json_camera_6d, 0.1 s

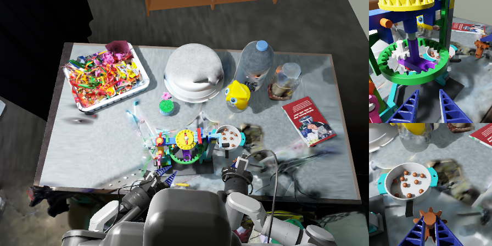R 230 168 1219, 21 -51 83, 96 25 -9, 14. L -48 190 1164, 68 -54 50, 72 65 -27, 29. Camera 1326, 2 -40 -91
{"right": {"position": [0.230, 0.168, 1.219], "rotation": [0.158, -0.822, -0.546, 0.964, 0.247, -0.093], "gripper": 0.014}, "left": {"position": [-0.048, 0.190, 1.164], "rotation": [0.178, -0.538, -0.824, 0.716, 0.646, -0.266], "gripper": 0.029}}

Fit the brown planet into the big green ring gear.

{"right": {"position": [0.198, 0.161, 1.196], "rotation": [0.077, -0.837, -0.542, 0.995, 0.102, -0.016], "gripper": 0.000}, "left": {"position": [-0.048, 0.190, 1.164], "rotation": [0.179, -0.538, -0.824, 0.715, 0.646, -0.266], "gripper": 0.030}}
